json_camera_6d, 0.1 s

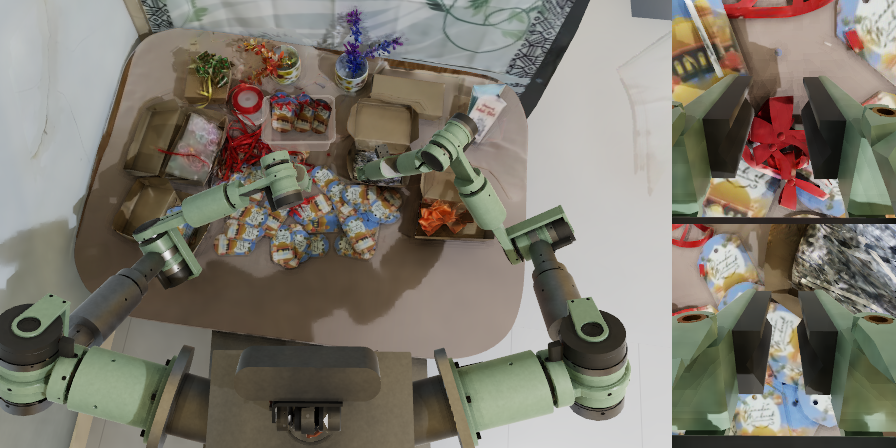R 77 -123 1316, -31 -1 95, 94 -17 31, 13. L -110 -98 1384, 2 8 100, 99 15 -3, 25. Camera 1330, 1 -31 -95
{"right": {"position": [0.077, -0.123, 1.316], "rotation": [-0.156, -0.986, -0.059, 0.936, -0.166, 0.309], "gripper": 0.013}, "left": {"position": [-0.110, -0.098, 1.384], "rotation": [0.150, -0.986, 0.072, 0.988, 0.148, -0.033], "gripper": 0.025}}

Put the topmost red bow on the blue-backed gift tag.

{"right": {"position": [0.077, -0.123, 1.316], "rotation": [-0.155, -0.986, -0.059, 0.936, -0.165, 0.309], "gripper": 0.015}, "left": {"position": [-0.111, -0.096, 1.391], "rotation": [0.150, -0.986, 0.078, 0.988, 0.148, -0.034], "gripper": 0.028}}
